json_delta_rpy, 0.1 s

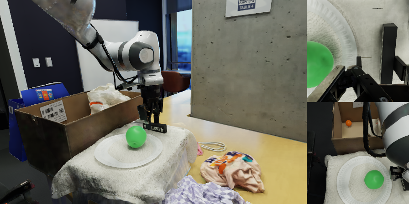R 745 -29 193, 0 -3 -100, 100 -1 0, 54. Camera 173 -404 481, 81 52 -27, 53 -85 -4

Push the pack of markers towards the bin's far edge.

{}
